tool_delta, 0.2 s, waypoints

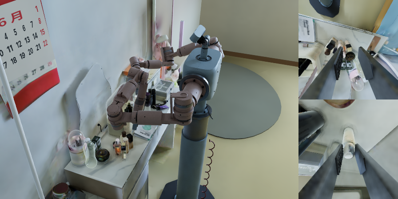R -89 1231 1880, 1 92 40, -100 0 2, 24. L -85 1081 1294, -19 97 -14, -14 -17 -98, 31. Camera 1335, 0 56 83, 100 0 0

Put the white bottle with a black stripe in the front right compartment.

R492500482500500500493 L500500500500500499498
